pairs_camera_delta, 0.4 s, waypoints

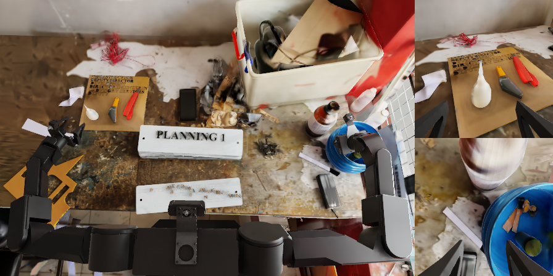R 516 13 1132, -9 -4 100, 96 -26 7, 45. L -548 -64 1211, 35 -74 57, 93 35 -12, 75. Camera 1234, 1 -37 -93

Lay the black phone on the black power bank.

R: position x=-170 y=-32 z=+23 rotation rx=+3.1 ry=-3.8 rz=-1.7 grip=+1 | L: position x=+0 y=+0 z=+0 rotation rx=+0.0 ry=+0.1 rz=-0.1 grip=+1
